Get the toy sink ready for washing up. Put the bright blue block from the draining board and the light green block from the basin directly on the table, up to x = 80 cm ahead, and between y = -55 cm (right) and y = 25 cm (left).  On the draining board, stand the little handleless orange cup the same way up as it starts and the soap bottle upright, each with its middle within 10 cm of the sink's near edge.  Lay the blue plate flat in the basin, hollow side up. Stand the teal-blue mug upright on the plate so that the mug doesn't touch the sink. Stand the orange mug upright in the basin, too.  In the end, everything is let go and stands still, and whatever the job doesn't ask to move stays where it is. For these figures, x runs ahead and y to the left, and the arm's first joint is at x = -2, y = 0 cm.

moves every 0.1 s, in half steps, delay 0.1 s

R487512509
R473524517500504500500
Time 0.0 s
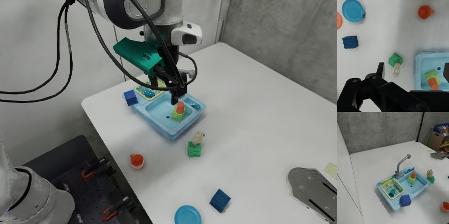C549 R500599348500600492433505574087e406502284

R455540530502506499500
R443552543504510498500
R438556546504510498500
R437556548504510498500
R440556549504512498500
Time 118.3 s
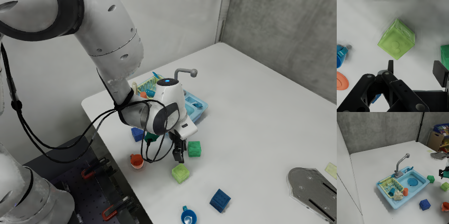C549 R519678342517597482525514596062e450522324

R492488407520536503506
R491488412518532504500
R491488414518532504505
R494488415518532504505
R493488418518532504500
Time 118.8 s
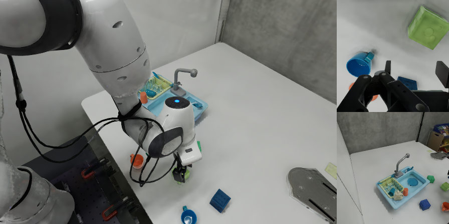C549 R521679324511598486547507588071e455521316

R494488415518532504505
R496488414518532504505
R497488416515532503500
R497494416515532503505
R496500423513532504505
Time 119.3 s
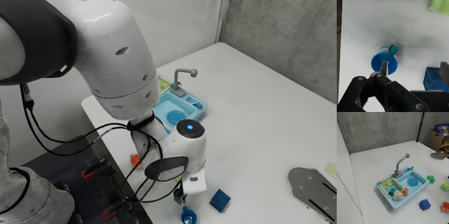C549 R523680306506599491566503575079e459520304

R496504432513528504500
R494504454511520503500
R493516470509516504500
R493524483509514504500
R497530490506514503500
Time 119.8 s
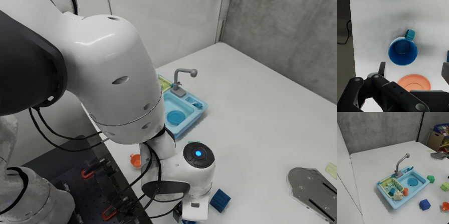C549 R523681294503600495577501563083e462521296

R500530491506512503500
R503528492505510502500
R502520495505508502500
R503518496504508500500
R504518498506508499500
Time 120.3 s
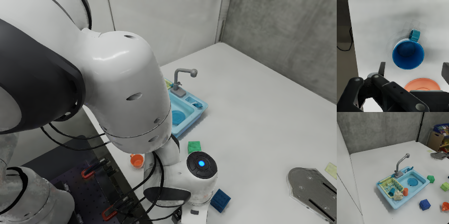C549 R522686292500600497581502558083e466524294

R503518501506508499500
R503518501506508499500
R503512501504506498500
R503508501
R504502503
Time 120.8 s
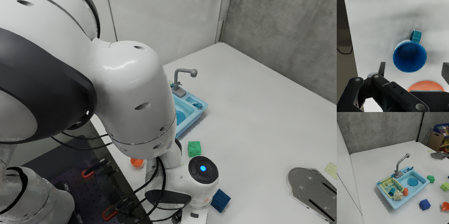C549 R522689292499600498583502556083e468526293

hold
hold
hold
hold
hold
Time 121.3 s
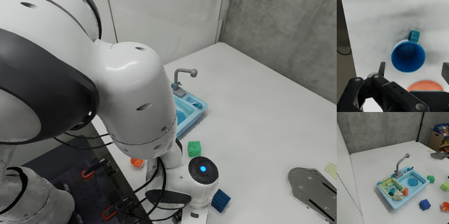C549 R523689292500600498584501555083e469526293

R496500497
R496500497
R495500498
R495500498
R496500500
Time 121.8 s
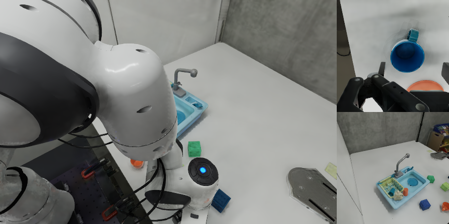C549 R523689292500600499584501554083e469526293

hold
hold
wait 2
R496516497500508500500
R495530496500514500500
R495532496500514500500
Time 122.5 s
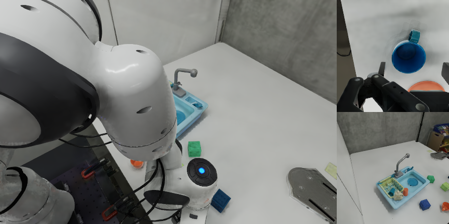C549 R523690292500600499585500553083e469527293

R496538497500512500500
R500538500500510500500
R505538502500510500500
R508534503500510500500
R513532502500508500500
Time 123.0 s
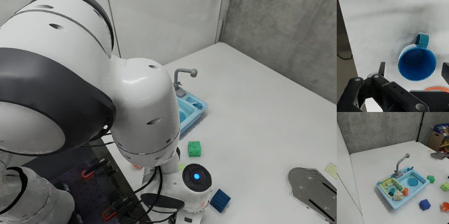C549 R520695291500600499587500550083e472531293

R513528502500508500500
R513528502500506500500
R513528502
R513522502
R513516502
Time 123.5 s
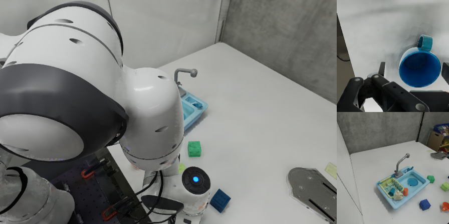C549 R520699291500600499587501549083e475534293

R513512502
R513508502
R511506503
R507504501500504500460
R503504501501502502460
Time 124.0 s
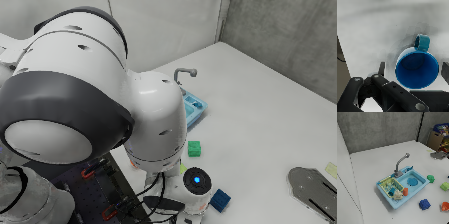C549 R522701291500600499588500547082e476535293

R500502500501500502460
R497500499501500502460
R497498499501500502460
R496500500501498502460
R496500500501498502460
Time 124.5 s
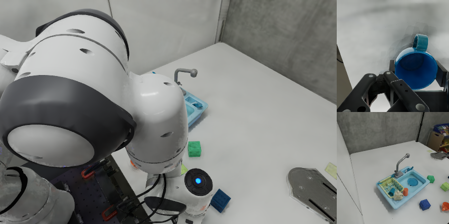C549 R522701291500600500589500546059e477536293

R496498500499498503460
R496498500
R496500500
R496500500
R496498500
R496498500
R496498500
R496498500
R496498500
R496498500
R496498500
R496498500
R496498500
R496478500498496501490
R496458500498494501490
R496416500500478500490
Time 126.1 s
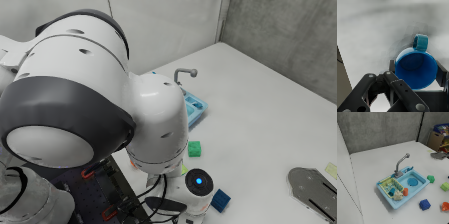C549 R522701292500600500589500546059e476535292

R496376497500464500490
R489346510499454498490
R482332523499448498490
R473360548499450498490
R468394569498454501490
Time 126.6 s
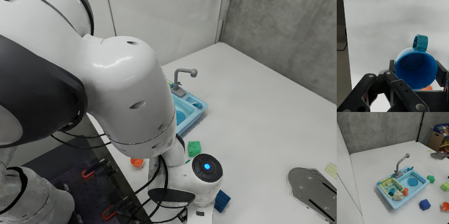C549 R525683294500600500576500565059e466524292

R466428583498458501490
R471458592500460500490
R474476593500460500490
R477484591500462500490
R482486591500462500490
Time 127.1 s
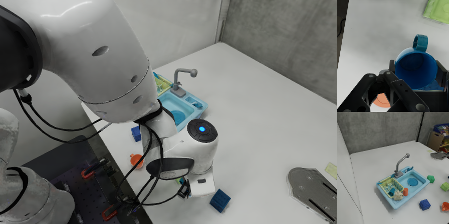C549 R522673311500600500557501582059e456516296

R484486591500462500490
R492486592499460498490
R494488593499460498490
R495490595499460498490
R495492595500462500490
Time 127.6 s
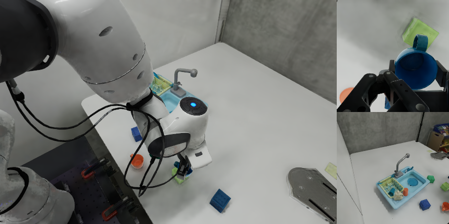C549 R519672329500600499536500593059e454516302

R498496596500462500490
R499500598500462500490
R501502597500460500490
R500502599500460500490
R500502599500460500490
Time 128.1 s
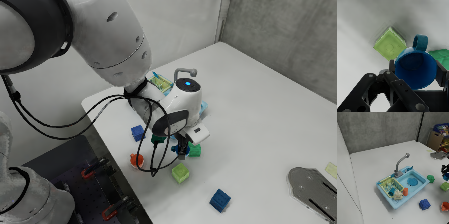C549 R517671347501600500513500599059e454517307

R500502599500462500490
R500502599500462500490
R499504602498460501490
R499504602498460501490
R500504604500460500490
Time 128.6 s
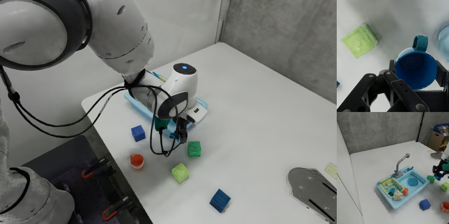C549 R516670364501600500490500599059e456520313

R500504604500460500490
R501504601500460500490
R500506604500460500490
R500506604501462502490
R498506605501462502490
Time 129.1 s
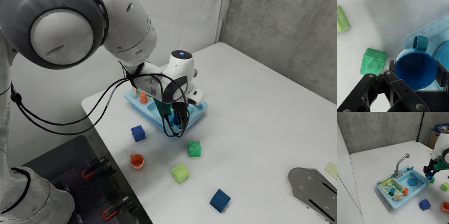C549 R515670383501600500467500594059e458525319

R499508606500460500490
R499512606500460500490
R500514595498464501490
R500526586498468501490
R501536576500468500490
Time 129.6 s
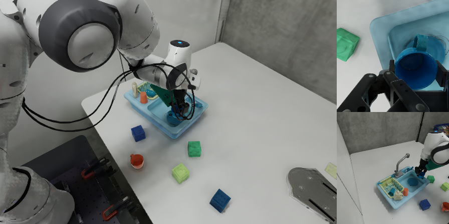C549 R514670400501600500447501585059e460531325

R502550564500470500490
R501558554501472502490
R501562540501474502490
R501558531501476502490
R502546526502480499490
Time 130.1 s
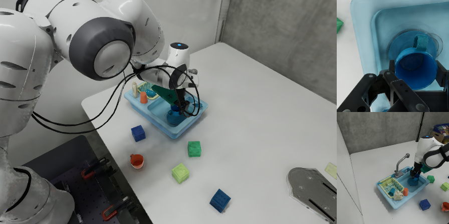C549 R514679407500600499434501575059e464539331

R501538524502484499490
R500532522504488498490
R500528522504490498490
R499524521504492498490
R501524520505492497490
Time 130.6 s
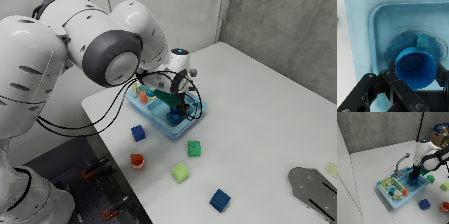C549 R514685408499600498430501571059e466544333

R501524520505494497490
R501524520504494495490
R503520519504494495490
R503516519504496495490
R504510521504496495490
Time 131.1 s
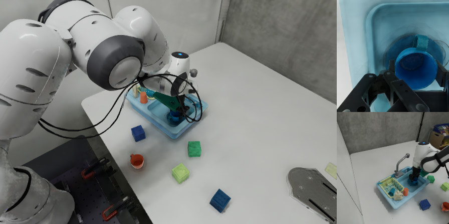C549 R513688408498600498429500570059e467546333

R505506518504496495490
R505504518504496495490
R502504517504496495490
R501506515504496495490
R500506509
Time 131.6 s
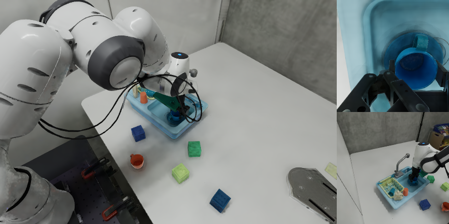C549 R514689410500600499428500570059e467547334

R500504504
hold
hold
hold
hold
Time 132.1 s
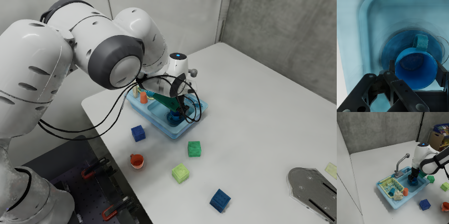C549 R514690411501600500427501569059e467548335

hold
R500498500501500502514
R500498500501500502513
R499498498499500503513
R499498498499500503507
hold
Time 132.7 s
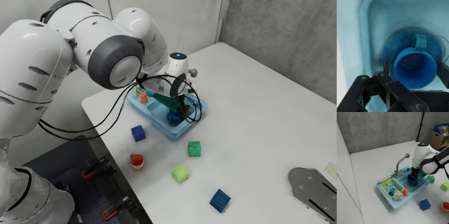C549 R514690411501600500427501569072e467548335

hold
R495500498
R496500500
R494500501
R495500498
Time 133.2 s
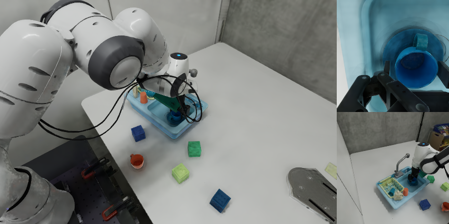C549 R514689411501600500427500568071e467548335

hold
R499480498
R500458500500498500500
R497434495500482500500
R494414488499466498500
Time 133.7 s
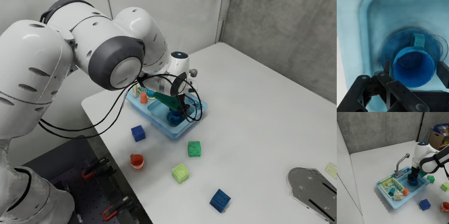C549 R514688411499600500426499568071e467547334

R479422464499454498500
R461438439498448496500
R448462417498444496500
R439480405498444496500
R438488406500442496500
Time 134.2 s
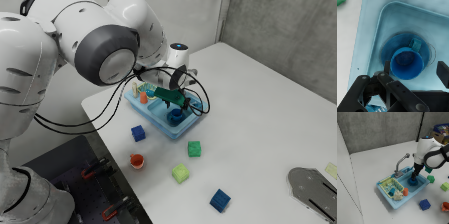C549 R510678407498600500410498544071e466539328

R438490411502442495500
R439488412503442494505
R440486414503444494505
R440484414505444493506
R440484414505442493500
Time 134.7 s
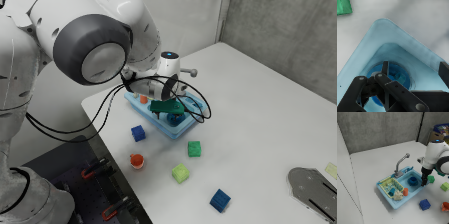C549 R501679393497600499400497509076e464532321

R440484414505442493500
R438484415504442495500
R439484417504444495500
R440484419504444495500
R440484419506444495500
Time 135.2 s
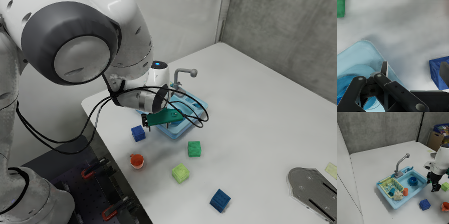C549 R491680379497600498404497473078e462526314

R440484419506442495500
R438482420506442495505
R439482421506444495505
R437482422507444496505
R440482423507444496500
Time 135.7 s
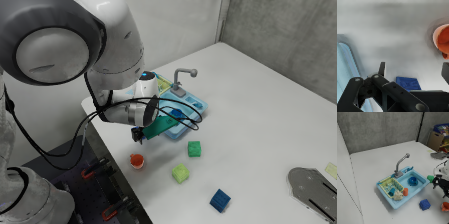C549 R481681365498600498420497440083e460522309

R441488425507444496500
R446494431507448496500
R456494446507460496500
R465504462507466496500
R472508476507472496500
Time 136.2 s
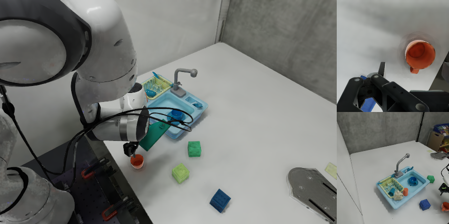C549 R473682353498600497443497418084e458519306

R475512486508474498500
R472514494507480501500
R472516499508484503500
R475510504508490503500
R481512507508492503500
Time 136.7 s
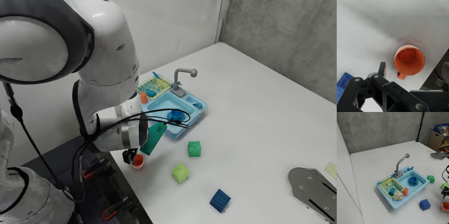C549 R472685348500600497457497410084e459520307

R483512511507492501500
R483516511508492503500
R483516511508492503500
R484512513508496503500
R484506513508500503500
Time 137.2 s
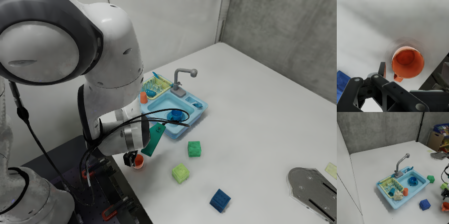C549 R471688348501600497463497407084e460522309

R482500514508502503500
R482498514508502503500
R483496511508502503500
R483496511508502503500
R484496508508502503500
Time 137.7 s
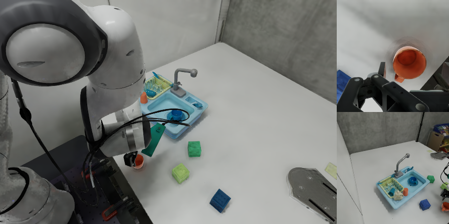C549 R471689349500600498464498407084e461523310

R486498503
R490498498
R494498497
R496498497
hold
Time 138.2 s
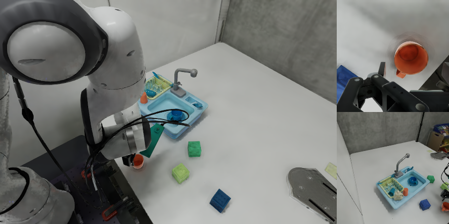C549 R469689349499600501463500407084e461524311

hold
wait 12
R500516500
R496532500
R497534504
R498544510
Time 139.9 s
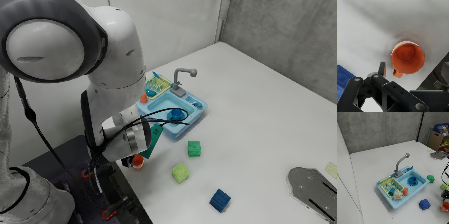C549 R469689348500600501463501407084e461524312

R500550513
R501552515
R503550514
R503548514
R502544512
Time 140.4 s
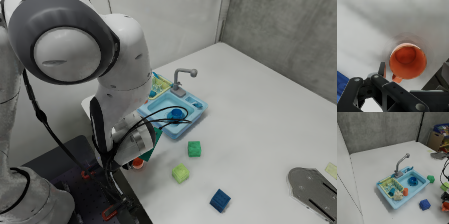C549 R468694348501600500463500407084e464528315

R502542512
R502542512
R502538512
R502532512
R502526512
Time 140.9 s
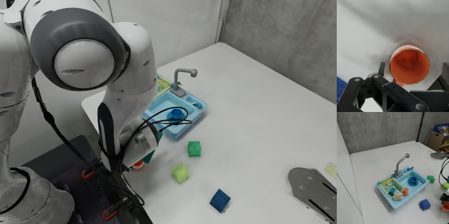C549 R468698348500600501463501407084e467532316

R504522512
R503520510
R501518511500500500460
R500518509498500501460
R499514507498500501460
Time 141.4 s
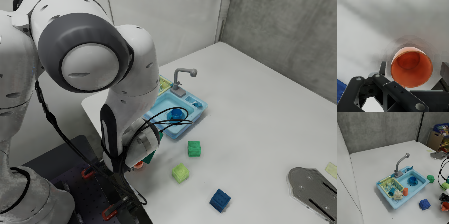C549 R468699349500600501463501407076e468533317

R499508507498500501460
R500504504500500500460
R499502503500500500460
R499502503500500500460
R498502501500500500460
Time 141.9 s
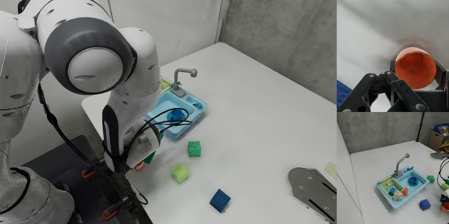C549 R468700349499600501463500407058e469534318

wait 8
R499480498498502501490
R499458498498504501490
R499414498500514500490
R498368492499520498490
R502330499500526496490
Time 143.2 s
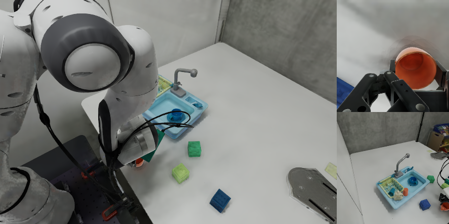C549 R469698352497600500458499409058e466532317

R502354483499518494490
R508350471494520492490
R511384483493520495490
R520410508491522496490
R526432525491520496490
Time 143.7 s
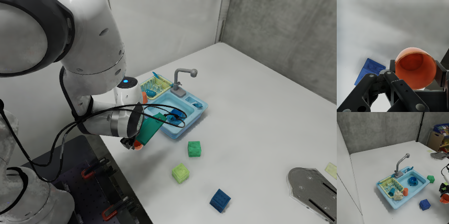C549 R470675360498600504443502418058e453515305

R522456516491514496490
R528474528494514497490
R536486540495518498490
R540492556495522498490
R531496551494518501490
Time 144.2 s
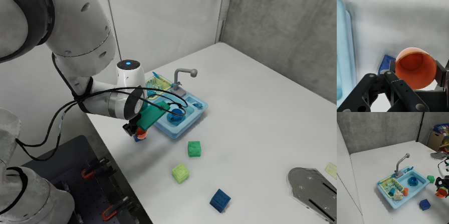C549 R475668369500600503434502425058e448513305

R530502559494520501490
R534504561494522501490
R539504570496524500490
R533504555496520502490
R534504557495520503490
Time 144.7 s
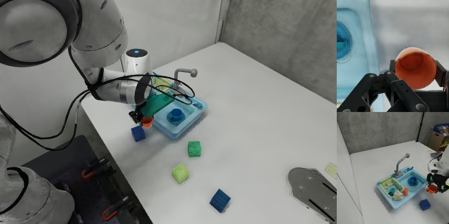C549 R480668384500600503425502433058e452517310

R538504559494522501490
R543502570494524501490
R535502558496518500490
R536502560496518500490
R538504564494520501490
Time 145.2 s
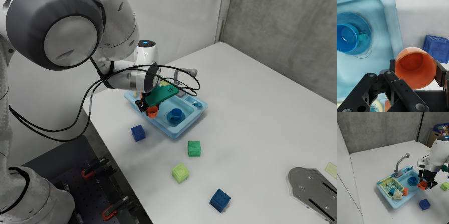C549 R485668397500600503418502443058e457523317

R541502571494524501490
R535502554494518501490
R535510558496518500490
R538520559496520500490
R533518546496518500490
